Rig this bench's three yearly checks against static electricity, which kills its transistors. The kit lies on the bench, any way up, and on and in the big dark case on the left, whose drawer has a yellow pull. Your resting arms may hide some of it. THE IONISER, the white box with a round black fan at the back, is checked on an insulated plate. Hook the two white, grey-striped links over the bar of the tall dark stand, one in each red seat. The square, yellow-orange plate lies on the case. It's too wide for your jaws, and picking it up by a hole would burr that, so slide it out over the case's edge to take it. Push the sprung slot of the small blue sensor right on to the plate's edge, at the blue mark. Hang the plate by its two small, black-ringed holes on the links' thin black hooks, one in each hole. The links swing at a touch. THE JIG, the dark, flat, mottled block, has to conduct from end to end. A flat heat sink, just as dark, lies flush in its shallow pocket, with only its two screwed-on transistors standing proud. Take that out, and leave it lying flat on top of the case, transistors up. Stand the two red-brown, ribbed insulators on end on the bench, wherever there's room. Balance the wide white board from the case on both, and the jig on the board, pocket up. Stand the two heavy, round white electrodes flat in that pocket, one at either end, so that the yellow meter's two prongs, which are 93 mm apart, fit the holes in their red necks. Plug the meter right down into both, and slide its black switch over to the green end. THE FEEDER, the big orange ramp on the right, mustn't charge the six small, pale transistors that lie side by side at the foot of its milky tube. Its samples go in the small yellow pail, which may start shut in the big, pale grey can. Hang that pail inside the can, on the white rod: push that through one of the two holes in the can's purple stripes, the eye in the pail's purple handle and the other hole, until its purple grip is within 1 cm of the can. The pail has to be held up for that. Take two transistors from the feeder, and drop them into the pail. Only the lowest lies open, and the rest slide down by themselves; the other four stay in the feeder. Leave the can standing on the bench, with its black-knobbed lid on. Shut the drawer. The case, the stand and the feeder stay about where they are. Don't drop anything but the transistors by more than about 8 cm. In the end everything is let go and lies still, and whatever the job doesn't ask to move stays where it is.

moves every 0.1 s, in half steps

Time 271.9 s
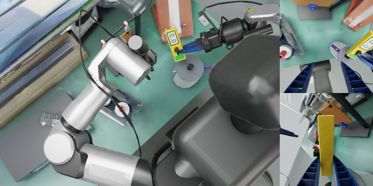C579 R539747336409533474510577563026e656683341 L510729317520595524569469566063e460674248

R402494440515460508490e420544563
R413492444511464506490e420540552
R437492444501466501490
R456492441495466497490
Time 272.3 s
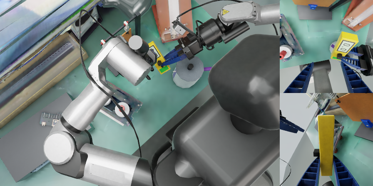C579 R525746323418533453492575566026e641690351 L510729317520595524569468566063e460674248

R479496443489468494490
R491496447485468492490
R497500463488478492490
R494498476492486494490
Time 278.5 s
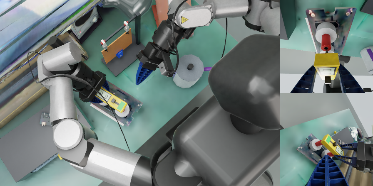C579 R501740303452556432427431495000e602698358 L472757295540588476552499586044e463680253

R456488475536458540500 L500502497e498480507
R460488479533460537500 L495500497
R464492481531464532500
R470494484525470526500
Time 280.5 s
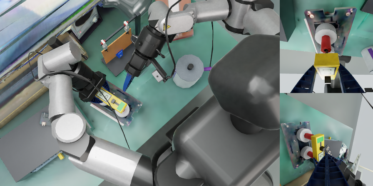C579 R490738297458562433468421447000e587697355 L472759295540588475553499585044e464677255

L500512497
L500512497
L503508497
L501504499e500492503
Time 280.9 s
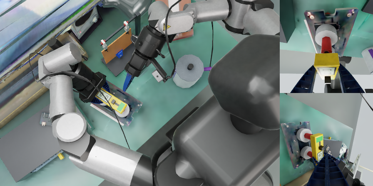C579 R490738297458562433468421447000e587697355 L472760294541588475553499585044e464678255

Le500492503
hold
hold
hold
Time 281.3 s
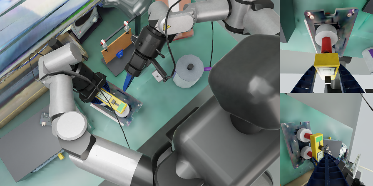C579 R490738297458562433468421447000e587697355 L472760294540588475553499585044e464677255

hold
L501508499
L501514499
L501518499500498503490
L501518499
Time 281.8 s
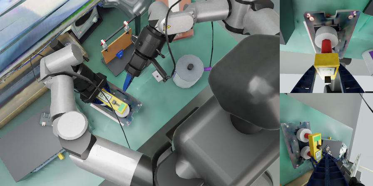C579 R490738297458562433468421447000e587697355 L472763294540588476553500585044e464678255

L501510499
L500504500
L500504500
L501504499
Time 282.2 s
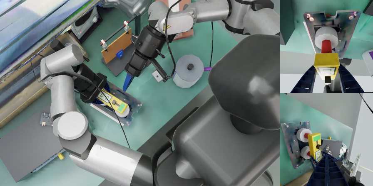C579 R490738297458562433468421447000e587697355 L472763294540588476552500585044e464678255

L501504499
L500504500
L500504500
L501504499
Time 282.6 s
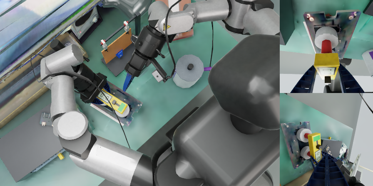C579 R490738297458562433468421447000e586698355 L472763294540588476552500585044e464678255

L501504499
L500504500
L500504500
L501504499
L501504499
R487514498 L500504500
R475528496 L500504500
R464540492 L501504499
R457546490 L501504499
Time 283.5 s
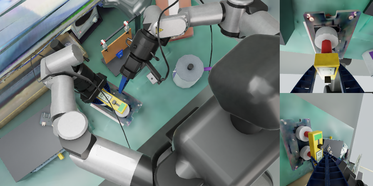C579 R485744296459562433468422447000e582699352 L472763294540588476552500585044e464678255

R465538491 L500504500
R476528494 L500504500
R486512499 L500504500
R494504500 L501504499
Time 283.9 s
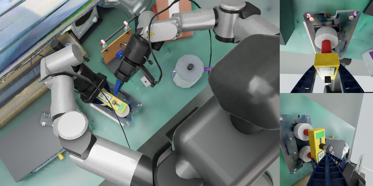C579 R481749295459562433467422447000e578701349 L472763294540588476552500585044e464678255

L501504499
L500504500
L499504499
L500504500
L501504499
L501504499
L500504500
L499504499
L500504500
L501504499
L501504499
R495510488499500501500 L500504500
R489522478 L500504500
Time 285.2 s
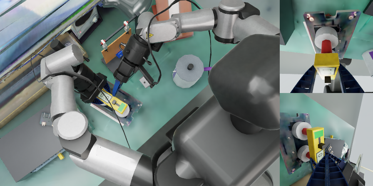C579 R479750294458561433469421447000e577702348 L472763294540588476552500585044e464678255

R488532468499502501500 L500504500
R488538468 L501504499
R496536477 L501504499
R502532490 L500504500
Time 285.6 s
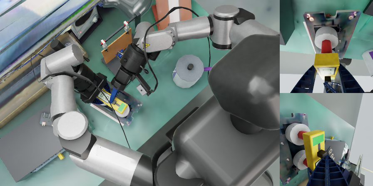C579 R477756289457561433469421448000e575705344 L472763294540588476552500585044e464678255

R512520492 L499504499
R521512487 L500504500
R525506486 L500504500
R529506485 L500504500
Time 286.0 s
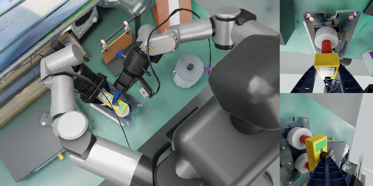C579 R479757287456561434469421448000e577706344 L472763294540588476553500585044e464678255

R529506485 L501504499
R528506486 L501504499
R526508485 L500504500
R526508485 L499504499
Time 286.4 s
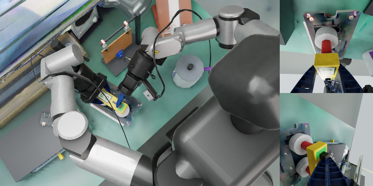C579 R483757284456561434469420448000e581707345 L472763294540588476553500585044e464678255

R528508486 L500504500
R526506487 L500504500
R523508487 L499504499
R521510487 L499504499
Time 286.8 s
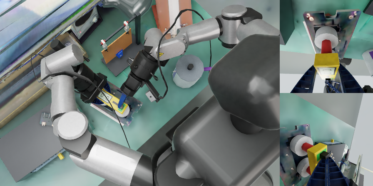C579 R484757284454560435469420448000e583707346 L472763294540588475553500585044e464678255

R519510486 L499504499
R519510486 L499504499
R518510487 L499504499
R518510487 L499504499
R518510487 L499504499
R518510487 L497504500
R518510487 L497504500
R518510487 L499504499
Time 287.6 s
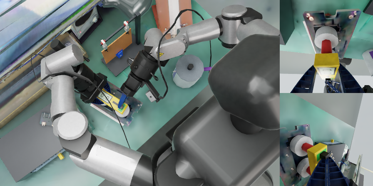C579 R484757284454560435469420448000e583707346 L472763294540588475553500585044e464678255

R518510487 L499504499
R518510487 L499504501
R518510487 L497504500
R509508495 L499504499
R500508500 L500504500
R504490507 L499504501
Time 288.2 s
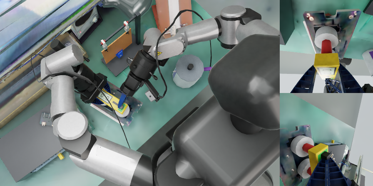C579 R485757284456561434468420448000e582707346 L472763294540588475553500585044e464678255

R510470515 L499504501
R518448527 L500504500500500500517
R525440537 L500504500500500500517
R536450556 L493486504500500500514
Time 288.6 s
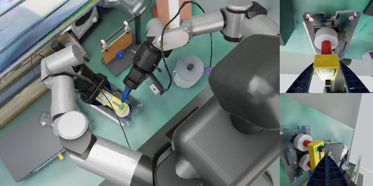C579 R489748290457561433468420448000e587703351 L472763294540588475552500585058e464678256

R548464567 L485466508
R566472583 L479452513
R581472594 L476448516
R580474597e589484520 L473456497
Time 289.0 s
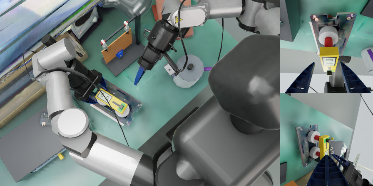C579 R502741306457561433469421448000e600698358 L467755295540588475553500585059e464675256

R575476591e580486512 L470468478
R562480573 L456472448
R553484563 L447468434
R538490543 L450472435e479470452
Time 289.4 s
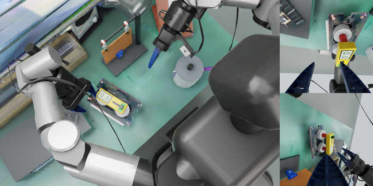C579 R514736320457561433469420448000e611694360 L458749285540588476553500585059e460671249

R528496534 L458476444
R516500515 L469482458
R508502506 L478486472
R504502502 L491492487
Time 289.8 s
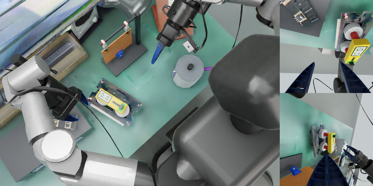C579 R516736323457561433469421448000e614693360 L452746277540588476552500585059e458667243

R504502502 L498496494
R504502502
R504502502
hold
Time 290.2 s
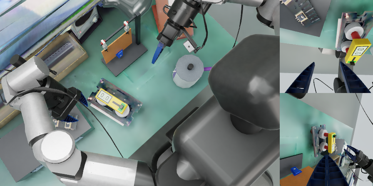C579 R516736323457561433469421448000e614693360 L452746277540588476553500585059e458667243

hold
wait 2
R500500500500502500540
R500500500500502500540
R499500499500500500534
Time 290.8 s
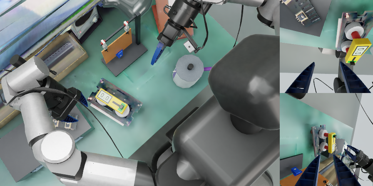C579 R517736323457561433468421448036e614693360 L452746277540588476552500585059e458667243

R499500501500500500514
hold
hold
hold
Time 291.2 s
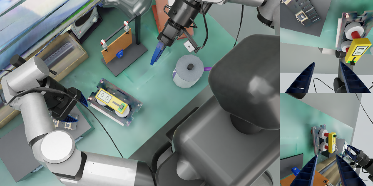C579 R517736323457561433468421448044e614693360 L452746277540588476552500585059e458667243

hold
hold
hold
hold
